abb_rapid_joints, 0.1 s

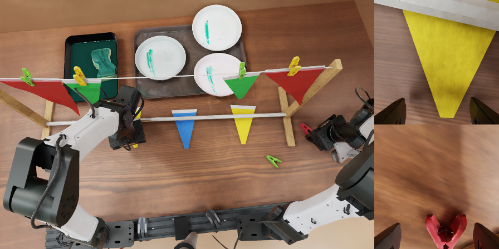R joints -43 108 61 -38 -19 104, 279 -439 24, 28 18 -94, -55 84 0, 58. L joints -18 104 57 -44 -2 -30, 281 166 21, -1 3 -100, 21 -98 -3, 53. Camera 50 -6 853, 32 -2 -95, -5 -100 0
T_ROB_R: MoveAbsJ [-43.4,108.1,61.1,-38.1,-18.6,103.5], vmax, fine, tool0;
T_ROB_R: g_MoveTo 57.7;
T_ROB_L: MoveAbsJ [-17.9,104.1,57.1,-44.2,-2.3,-29.8], vmax, fine, tool0;
T_ROB_L: g_MoveTo 53.5;

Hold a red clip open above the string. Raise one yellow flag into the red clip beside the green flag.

T_ROB_R: MoveAbsJ [-43.1,108.5,59.4,-36.9,-18.8,102.5], vmax, fine, tool0;
T_ROB_R: g_MoveTo 57.9;
T_ROB_L: MoveAbsJ [-18.0,104.8,57.2,-42.8,-0.5,-28.9], vmax, fine, tool0;
T_ROB_L: g_MoveTo 53.8;
